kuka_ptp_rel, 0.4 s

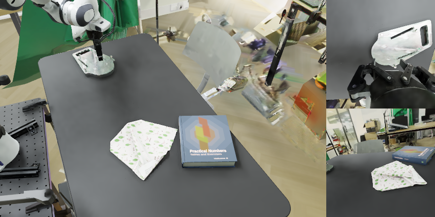R joints 35 35 8 -105 -8 139 51, 483 433 92, 2 -2 -100, 6 100 -2, 88. Camera 384 -771 909, 24 65 -72, 94 -35 0

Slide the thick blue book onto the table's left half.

PTP_REL {A1 -2.01, A2 -2.14, A3 -2.22, A4 -4.02, A5 0.94, A6 2.20, A7 1.83}
GRIP(88.1)
